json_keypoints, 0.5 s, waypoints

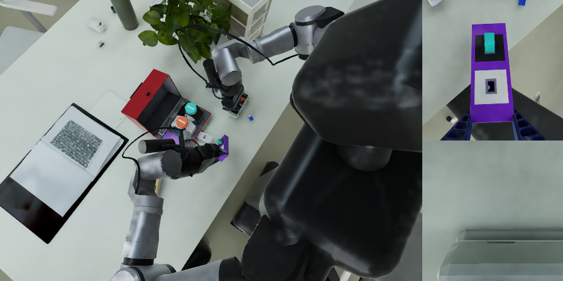R 290 -200 25, -17 -2 -99, 11 -99 0, 19. L 217 38 150, -34 -58 -74, -23 -71 66, 40. Camera 154 190 918, 15 -22 -96, -83 -56 0
{"right": {"points": [309.6, -197.3, 143.6, 287.6, -179.9, 25.2, 291.8, -219.2, 25.3]}, "left": {"points": [257.1, 107.4, 238.8, 209.8, 16.3, 169.7, 223.5, 59.2, 129.9]}}

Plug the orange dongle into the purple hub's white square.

{"right": {"points": [265.8, -256.5, 185.0, 285.9, -236.7, 66.7, 287.6, -275.6, 66.9]}, "left": {"points": [257.2, 107.5, 238.7, 214.5, 30.7, 156.4, 219.1, 44.9, 143.1]}}
